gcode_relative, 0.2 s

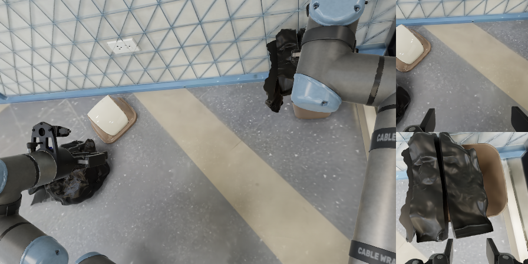R 618 -265 422, 32 -1 -95, -9 -100 -2, 42. L 368 335 432, 49 1 -87, 0 -100 -1, 87. Camera 151 -199 1055, 39 32 -86, 13 -95 -29

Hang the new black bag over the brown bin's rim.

T1 G91 G1 X-3.3 Y1.3 Z5.0 A-0.2 B-0.2 C-0.1 S41.6
T2 G91 G1 X0.0 Y0.0 Z0.0 A0.0 B0.0 C0.0 S87.1
